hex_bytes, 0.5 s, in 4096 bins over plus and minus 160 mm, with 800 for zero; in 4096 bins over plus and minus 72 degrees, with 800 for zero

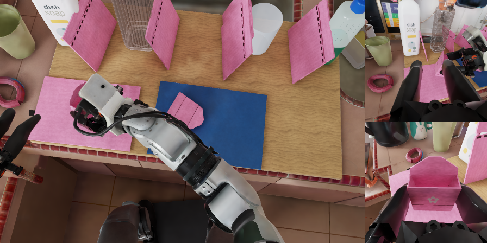R -188 619 256, -78 41 48, 53 3 85, 55. L -270 543 187, 39 21 90, 92 -10 -38, 30. Camera 698, 0 95 32, 100 0 0

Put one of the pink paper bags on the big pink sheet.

72379996182B8037EA4B58008008008008008009A0
